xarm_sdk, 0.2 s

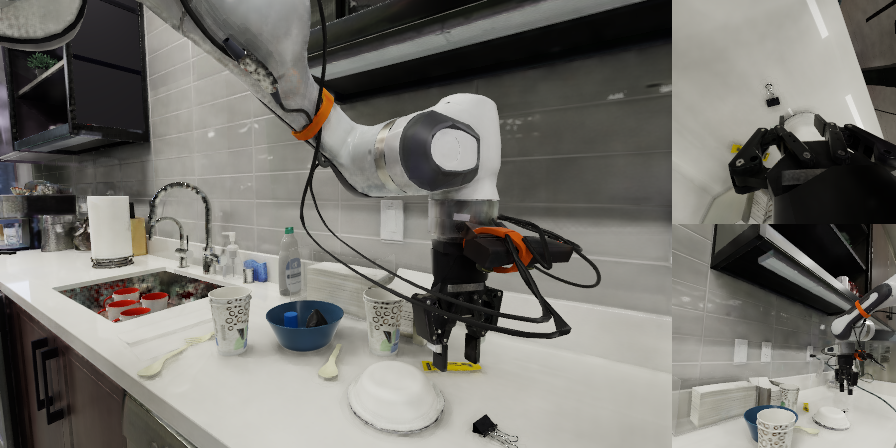R 616 -189 112, -4 -1 -100, -91 41 4, 55. Camera 186 -356 342, 74 67 -10, 67 -74 0
arm.set_servo_cartesian([615.7, -189.5, 111.9, 177.9, -1.5, -114.4])
arm.set_gripper_position(523)

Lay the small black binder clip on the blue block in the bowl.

arm.set_servo_cartesian([640.7, -206.8, 91.3, 179.1, -0.1, -109.3])
arm.set_gripper_position(522)
